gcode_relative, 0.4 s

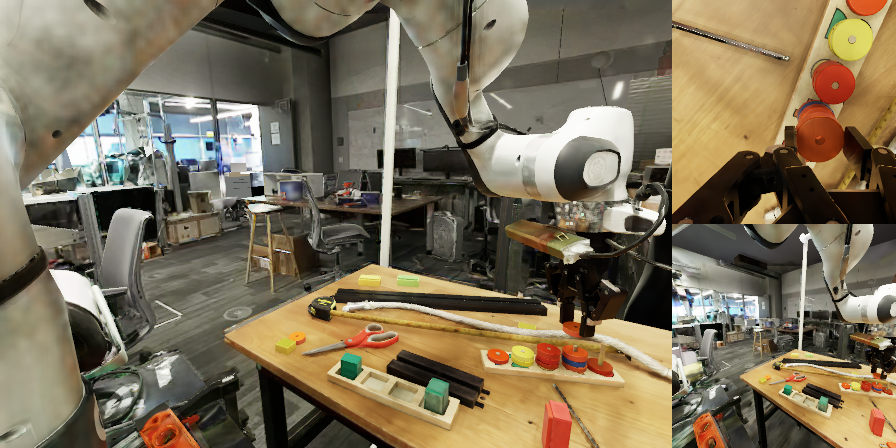R 697 -159 100, 1 -1 -100, 56 83 0, 36. Camera 65 -299 395, 62 76 -21, 77 -64 -3

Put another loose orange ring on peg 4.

G91 G1 X5.9 Y-1.8 Z-8.1 A-0.1 B0.1 C-0.1 S0.0
